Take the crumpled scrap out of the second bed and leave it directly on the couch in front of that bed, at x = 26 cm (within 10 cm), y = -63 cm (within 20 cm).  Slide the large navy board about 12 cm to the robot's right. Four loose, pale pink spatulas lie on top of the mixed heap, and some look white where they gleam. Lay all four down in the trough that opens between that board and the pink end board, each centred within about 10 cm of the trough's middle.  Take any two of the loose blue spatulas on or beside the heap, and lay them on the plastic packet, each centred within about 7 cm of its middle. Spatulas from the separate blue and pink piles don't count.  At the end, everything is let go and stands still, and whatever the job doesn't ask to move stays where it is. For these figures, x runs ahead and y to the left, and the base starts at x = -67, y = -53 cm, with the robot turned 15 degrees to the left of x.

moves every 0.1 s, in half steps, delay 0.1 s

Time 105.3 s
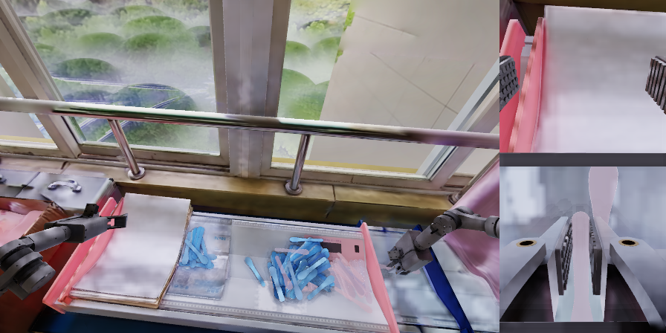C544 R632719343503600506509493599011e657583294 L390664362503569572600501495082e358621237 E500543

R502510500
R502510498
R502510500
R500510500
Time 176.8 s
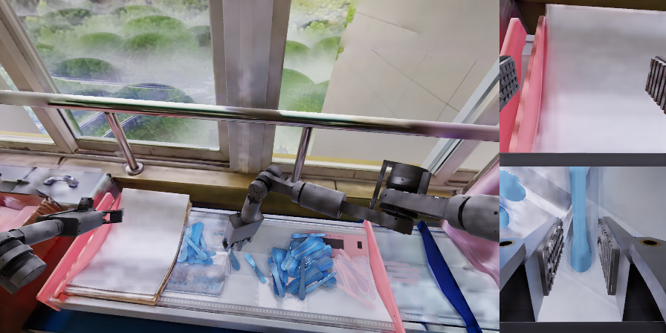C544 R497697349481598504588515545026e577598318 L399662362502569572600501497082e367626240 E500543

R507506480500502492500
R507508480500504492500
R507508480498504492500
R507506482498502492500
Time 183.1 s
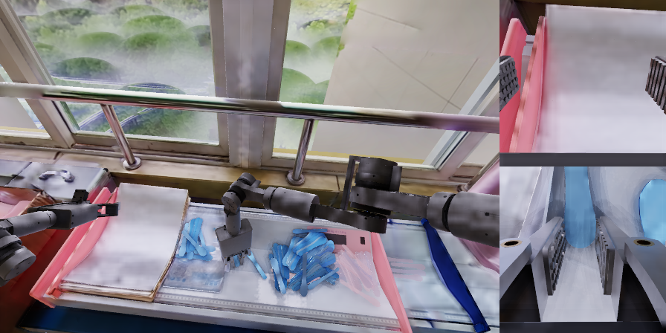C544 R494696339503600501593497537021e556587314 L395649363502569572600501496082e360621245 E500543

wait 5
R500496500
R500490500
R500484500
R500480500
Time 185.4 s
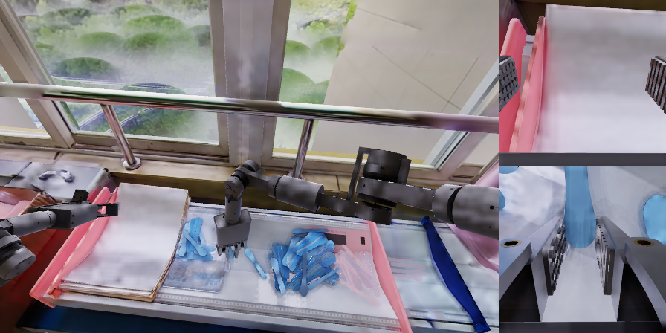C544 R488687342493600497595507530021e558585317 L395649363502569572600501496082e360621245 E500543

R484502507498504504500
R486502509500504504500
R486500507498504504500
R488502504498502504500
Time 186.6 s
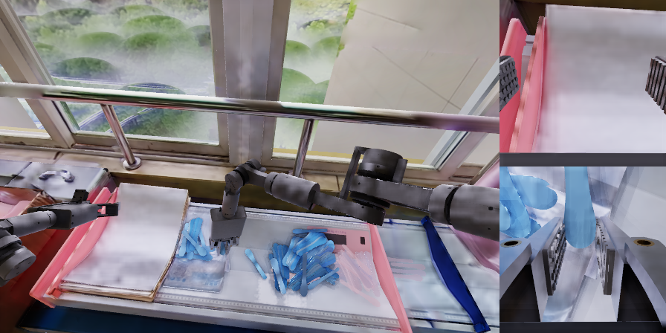C544 R482688345486599496596514524021e554583315 L395649363502569572600501496082e360621245 E500543

R492502504500502502500
R492502502
R492504502498502502500
R492504504
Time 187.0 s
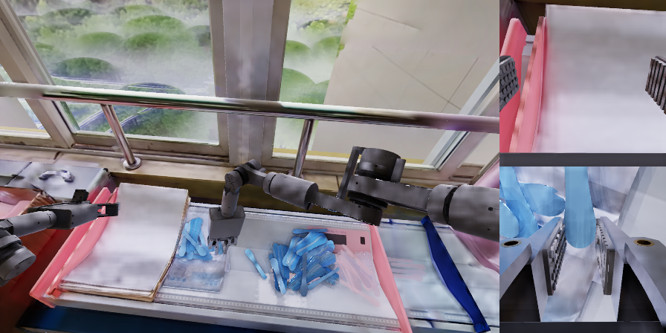C544 R480689346484599496596516522021e552582315 L395649363502569572600501496082e360621245 E500543

R494502504
R496502502
hold
hold
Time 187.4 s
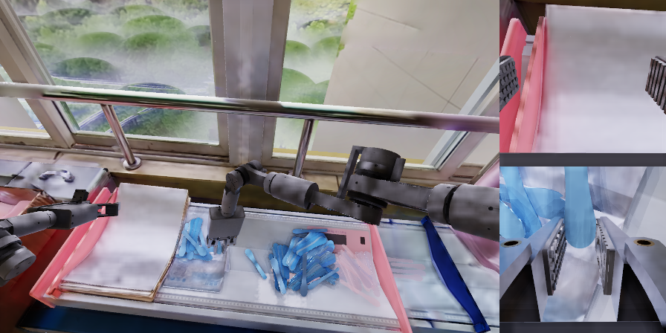C544 R479689346483598496596517522021e552582315 L395649363502569572600501496082e360621245 E500543

hold
R500500500500500500507
R500500500500500500507
R500502500500500500505
hold
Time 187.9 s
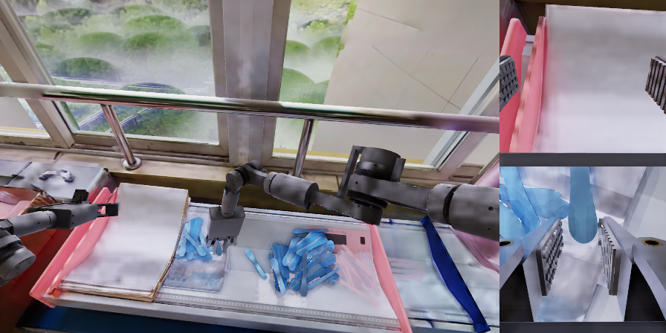C544 R479689346483598496596517522026e552582315 L395649363502569572600501496082e360621245 E500543

hold
hold
R502478498
R506454496
R526430495
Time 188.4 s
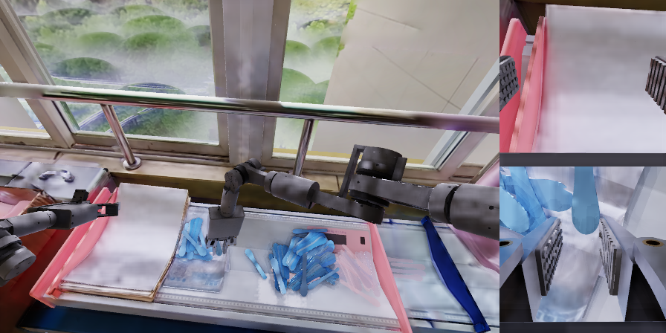C544 R479685345483598495596517522026e555582317 L395649363502569572600501496082e360621245 E500543

R544414492
R540446498506490500500
R530480501510484500500
R526488497510484498500
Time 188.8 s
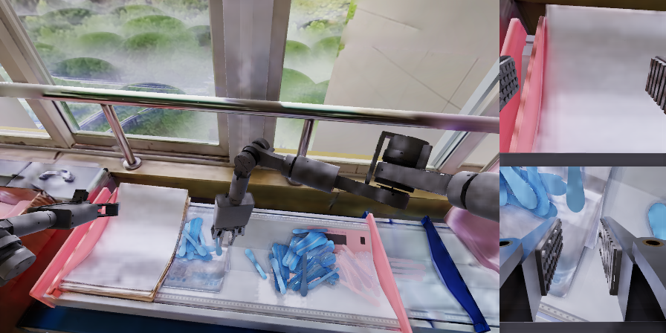C544 R486671344483599498595517527026e569581324 L395649363502569572600501496082e360621245 E500543

R524490497508484498500
R524494497508484500500
R526496497508486500500
R528498497508486498500
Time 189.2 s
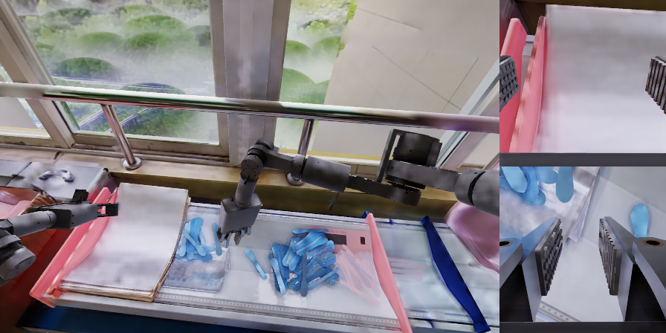C544 R492669343484599502591514540026e576582326 L395649363502569572600501496082e360621245 E500543

R528498497508484498500
R524498499506488500500
R524500499506490500500
R526502497506488498500
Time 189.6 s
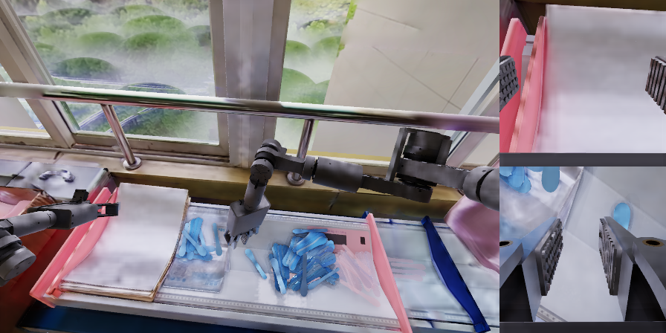C544 R497668342485599506586510550026e582581327 L395649363502569572600501496082e360621245 E500543

R528502497506486498500
R528500497506486500500
R528500497506488500500
R526500497508488498500
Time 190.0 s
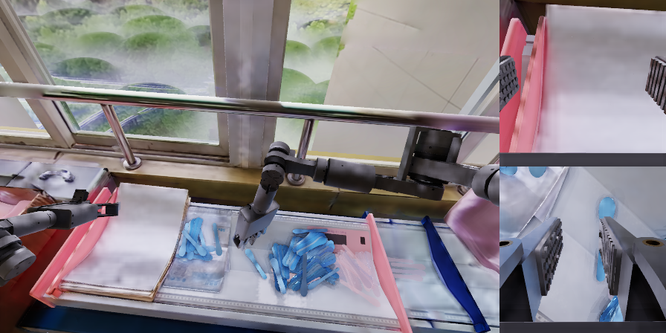C544 R503668341485598509581507559026e588581329 L395649363502569572600501496082e360621245 E500543

R528500497508486498500
R528500497506486500500
R528502497506488500500
R528502497508488498500
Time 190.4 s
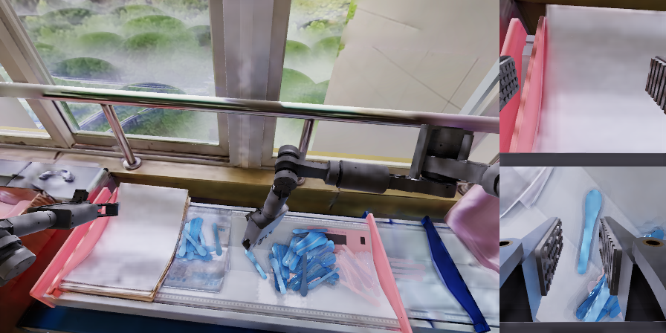C544 R508668341485598512575504566026e593580329 L395649363502569572600501496082e360621245 E500543

R528500497508486498500
R526500497506486500500
R528500497506488500500
R530500497508488498500
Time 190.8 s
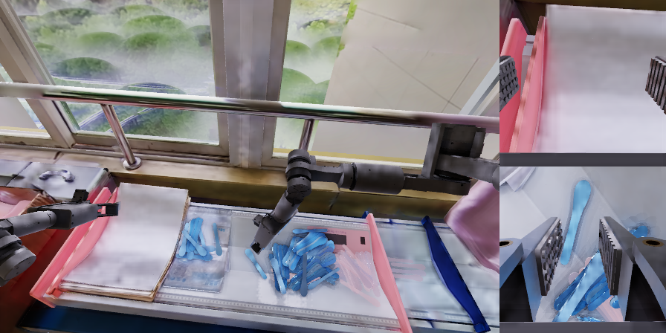C544 R514668340484597516567499574026e600579330 L395649363502569572600501496082e360621245 E500543

R526500497506486498500
R526502495506486500500
R528502497508488500500
R528500497506488498500
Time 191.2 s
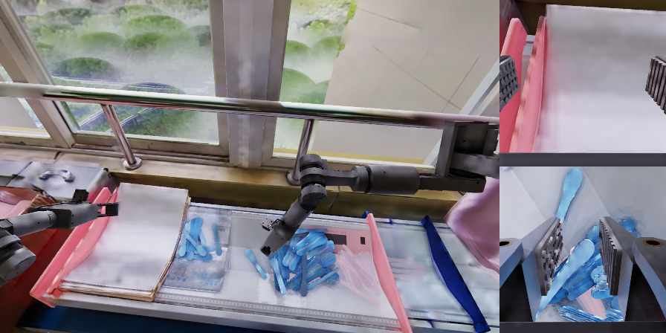C544 R520668339483596520559494580026e606577331 L395649363502569572600501496082e360621245 E500543

R528500497506486498500
R528500497508486500500
R528500497508488500500
R528500497506488498500
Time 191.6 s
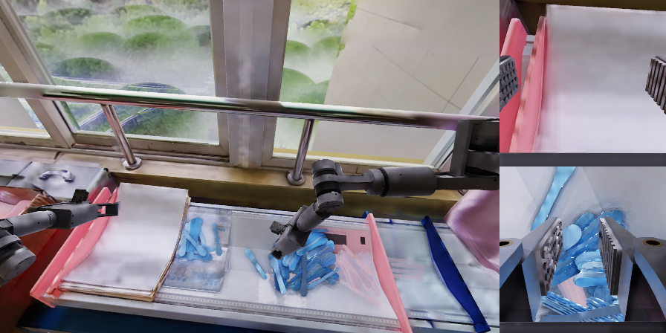C544 R526667338481595524550489586026e612576330 L395649363502569572600501496082e360621245 E500543

R528500495506486498500
R528500497508486498500e530498495
R526502497506488500500e530498495
R526502495506488500500
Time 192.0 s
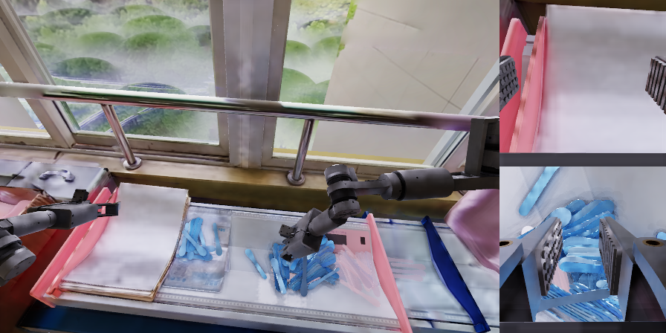C544 R531667338480594526542484589026e617574330 L395649363502569572600501496082e360621245 E500543

R530500497508488498500
R528500495506486498500
R528500495506486498500
R528500497506488500500
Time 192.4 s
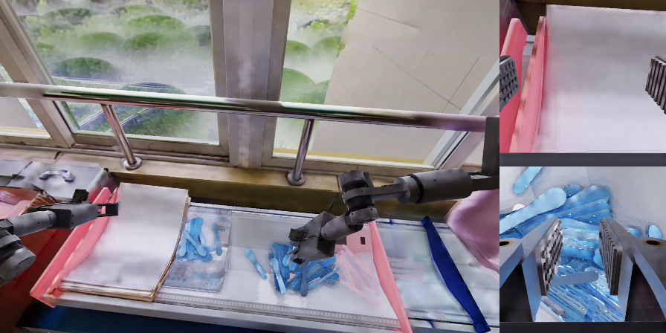C544 R537667337478593529533479592026e624572329 L395649363502569572600501496082e360621245 E500543

R528502497506488500500
R530502497508488498500
R528502495508486498500e522474501
R528500495506486498500e522470501
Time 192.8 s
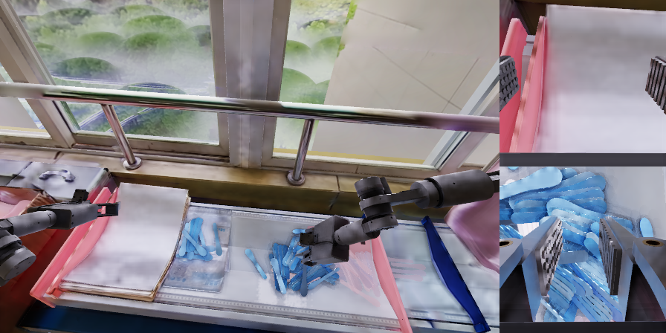C544 R543667336476592531523474594026e630569328 L395649363502569572600501496082e360621245 E500543

R528498499506488498500
R526502497506488500500
R528504495508486500500
R530504495508486498500
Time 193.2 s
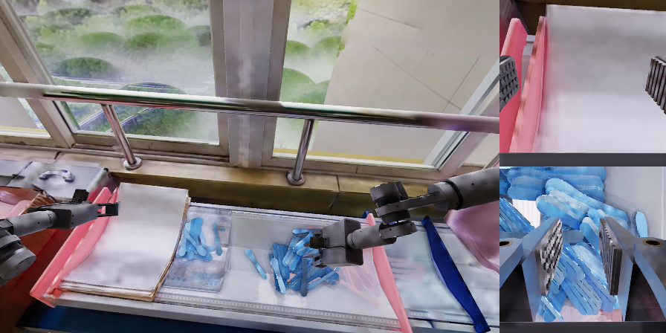C544 R549667335473590534512468594026e636564327 L395649363502569572600501496082e360621245 E500543

R530504495506486498500e518474497
R526504497506488500500e514474499
R526504499506488498500
R526506497506488498500
